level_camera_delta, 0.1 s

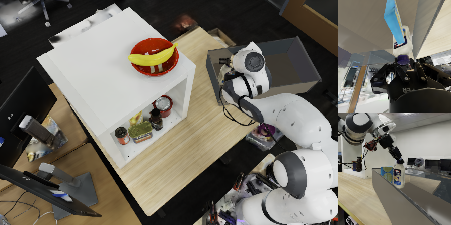R 300 915 748, 0 77 64, -100 0 0, 48. Camera 1078, 1 89 45, 100 -1 0

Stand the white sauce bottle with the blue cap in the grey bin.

R499494495500499500517
